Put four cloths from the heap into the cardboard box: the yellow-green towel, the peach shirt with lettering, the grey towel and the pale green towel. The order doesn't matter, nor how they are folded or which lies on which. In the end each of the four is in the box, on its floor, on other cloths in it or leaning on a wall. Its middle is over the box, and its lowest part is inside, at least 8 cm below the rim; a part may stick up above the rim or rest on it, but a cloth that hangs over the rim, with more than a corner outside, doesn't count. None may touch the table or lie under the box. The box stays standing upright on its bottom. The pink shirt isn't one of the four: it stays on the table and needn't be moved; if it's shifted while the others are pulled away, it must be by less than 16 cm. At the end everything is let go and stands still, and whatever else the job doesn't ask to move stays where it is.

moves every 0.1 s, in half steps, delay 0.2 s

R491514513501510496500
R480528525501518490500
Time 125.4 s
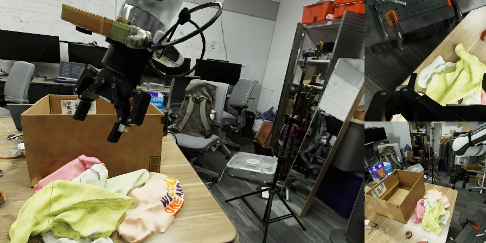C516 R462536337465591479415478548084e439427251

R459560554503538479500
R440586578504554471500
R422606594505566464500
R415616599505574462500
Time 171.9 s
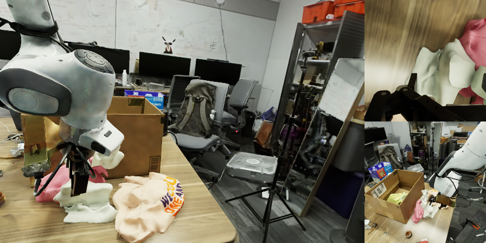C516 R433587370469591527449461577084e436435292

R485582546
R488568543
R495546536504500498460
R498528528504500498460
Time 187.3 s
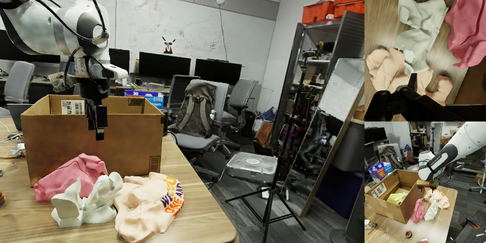C516 R441561392501600500442501581084e437434290

R556586448503508503500
R550610451503504503500
R536624457
R517632475
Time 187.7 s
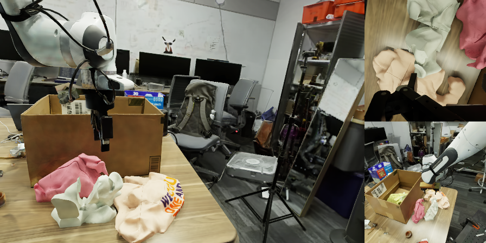C516 R449571387501600498446502584084e438436294

R502634489504498504500
R497618497504498504500
R496602502504498504500
R497582506504498504500
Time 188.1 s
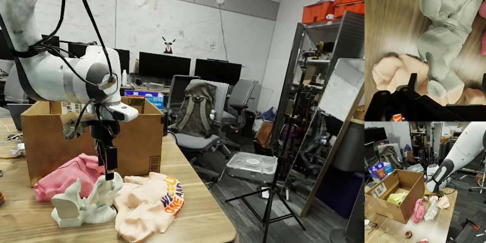C516 R451590383502600498446503584084e439442302

R496570510504498504500
R496558513506498505500
R495552512506498505500
R496534510506500505460
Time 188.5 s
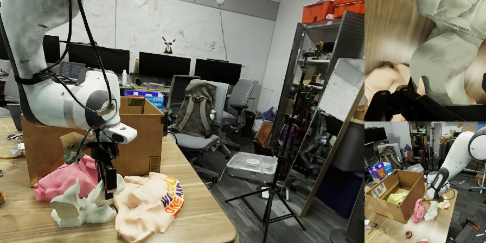C516 R452602382502600498445503584084e440448310

R496518510504500504460
R496504510504500504460
R496498507504498504460
R496496504504498504460
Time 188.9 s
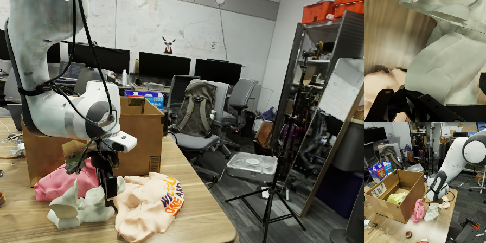C516 R452606383502600498445503584078e440451314

R494494503504498504460
R494496503504500504490
R496496502
R496496502
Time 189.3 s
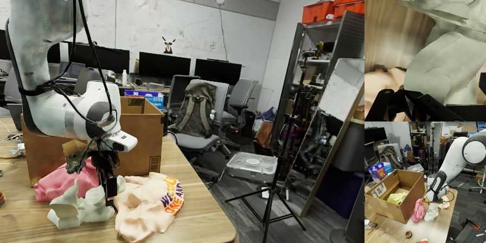C516 R451606383501600498445502584078e440451314

R496496502
R497496500
R500496497
R500498494
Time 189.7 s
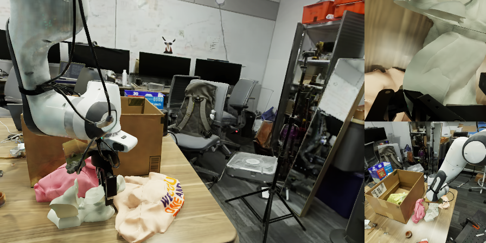C516 R451606384500600500445500584078e440451314

R500498494
R498496493
R498496496
R500496497
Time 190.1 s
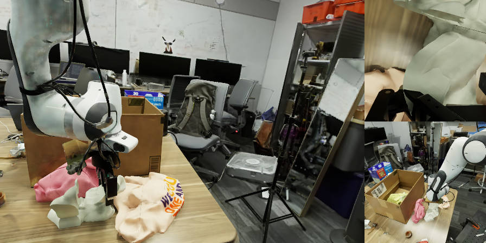C516 R451606384500600500445500584078e441451314

R499496499
R500496500
hold
hold
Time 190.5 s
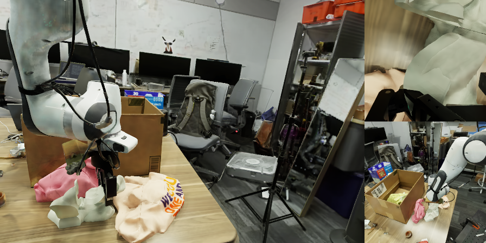C516 R451606384500600500445500584078e441451313

hold
hold
hold
R500486500
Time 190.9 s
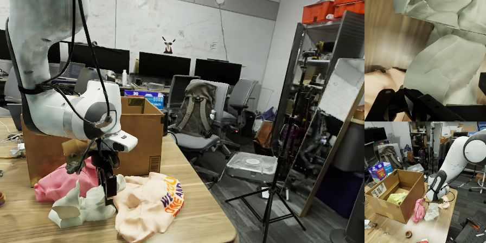C516 R451605384500600500445500584077e440450313

R500470500
R500454497
R500444494
R500438492
R499436489
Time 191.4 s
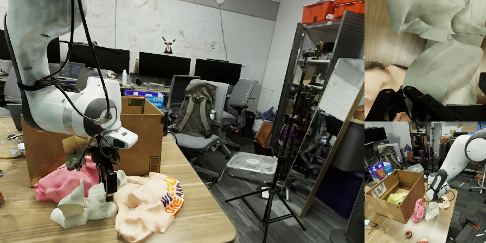C516 R451601385500600502445498584077e440448310

R501442487
R501450487
R502468489
R502482489
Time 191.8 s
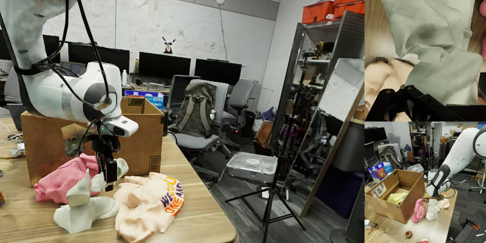C516 R451593385499600502446498584077e440444306

R504494490494498497490
R504500490494498497490
R505500491494498497490
R504500493
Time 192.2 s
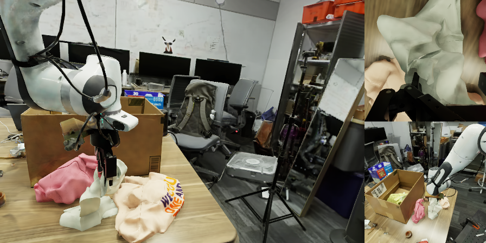C516 R450591385499600502446497584077e440442303

R504498496
R503498500
R503498503
R504498504
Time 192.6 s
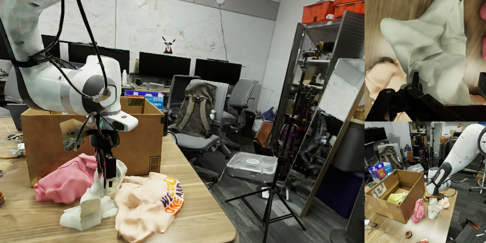C516 R451591383499600500445500584076e439442303

R503498506
R502500504
hold
hold
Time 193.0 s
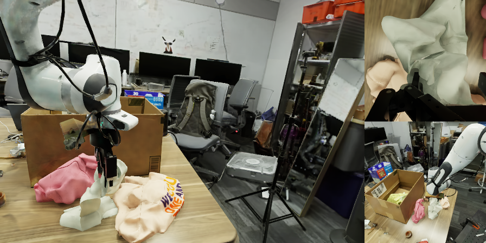C516 R451590383500600500444500583076e439442303

hold
R500482500
R500462500
R500434500
R500412500
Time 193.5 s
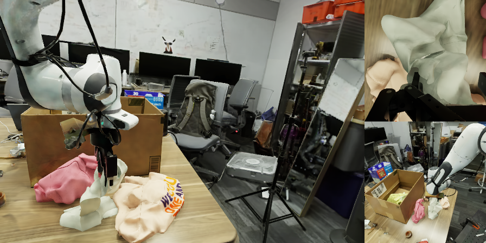C516 R451589384500600500444500583076e439441302

R500388497
R498374496
R497358494
R497348492
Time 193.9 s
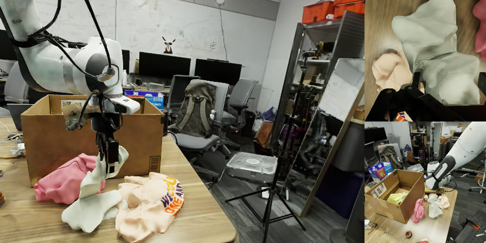C516 R452576385500600499444501583076e439436294

R497346492
R497348492
R495368493
R496386496
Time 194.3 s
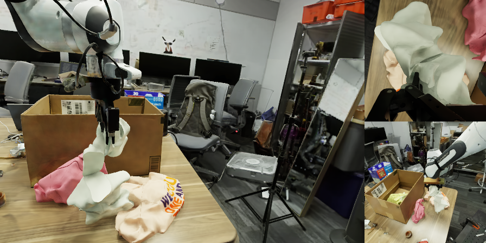C516 R452553384500600499444501583075e439431281

R496418499
R496444502
R496472502
R494490503
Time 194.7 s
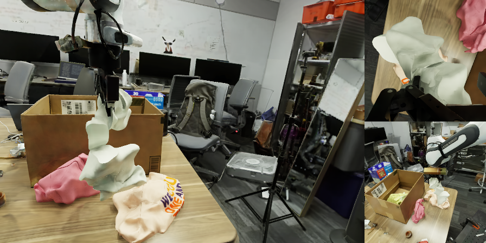C516 R452537383500600500444500583074e438428272

R494500503
R496502504
R495502506
R496502504
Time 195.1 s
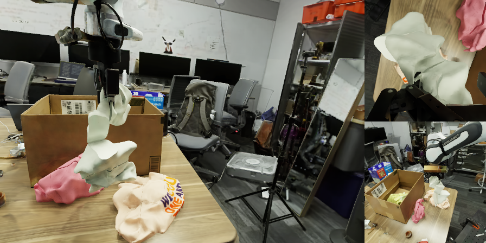C516 R452535383500600500445500583074e438428271

R497502506
R499502504
R500502506
R502502504500500500460
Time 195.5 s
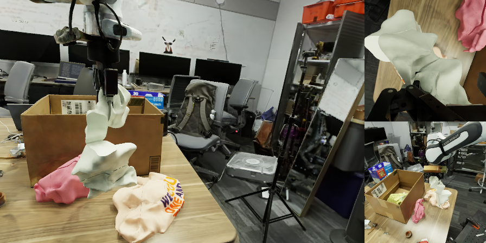C516 R451535383500600500445500583072e438428271

R500502503500500500460
R500504503500500500460
R501502501500500500460
R501502501500500500461
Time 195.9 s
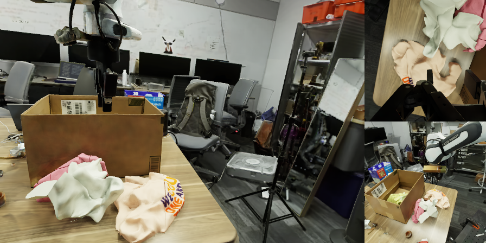C516 R451535383500600500445500583038e438428271

R501500501500500500470
R500500500501500501479
R500500500501500501488
hold
